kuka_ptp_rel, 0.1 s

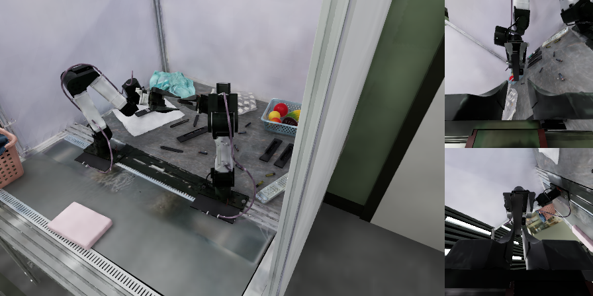R joints 26 79 43 13 -63 107, 219 -19 245, 0 98 -18, -60 -14 -78, 16. L joints -28 80 20 76 60 38, 228 36 223, 2 -99 15, -60 -13 -79, 50. Camera -712 -644 902, 70 33 -64, 43 -90 0

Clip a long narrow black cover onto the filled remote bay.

R: PTP_REL {A1 -0.06, A2 -0.11, A3 -0.08, A4 0.11, A5 -0.42, A6 0.10}
R: GRIP(0.0)
L: GRIP(49.8)
